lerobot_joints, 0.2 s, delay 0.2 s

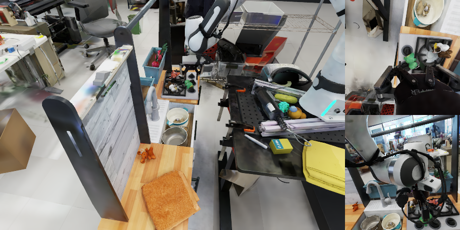R joints -29 53 0 -101 -1 153 50, 548 -300 188, -3 2 -100, 98 21 -2, 68. Camera 477 712 826, 13 -72 -68, -98 -18 1
{"j1.pos": -29.0, "j2.pos": 53.3, "j3.pos": -0.1, "j4.pos": -100.6, "j5.pos": -0.8, "j6.pos": 152.8, "j7.pos": 49.8, "grip.pos": 76}

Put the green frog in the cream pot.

{"j1.pos": -28.8, "j2.pos": 60.2, "j3.pos": -0.3, "j4.pos": -96.0, "j5.pos": -1.3, "j6.pos": 156.7, "j7.pos": 49.0, "grip.pos": 76}
